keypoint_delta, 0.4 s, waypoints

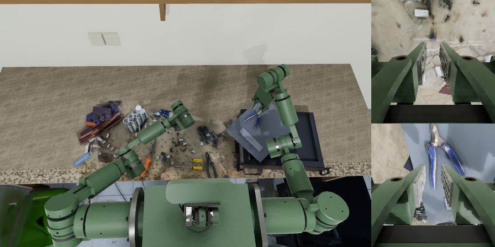R 403 1066 544, 0 100 0, 54 0 -84, 22. L -23 1209 487, 0 100 8, -100 -1 3, 18. Camera 1283, 2 92 40, 100 -2 0

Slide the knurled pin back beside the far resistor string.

R500500500497500504502500496 L501486499496501501505501501
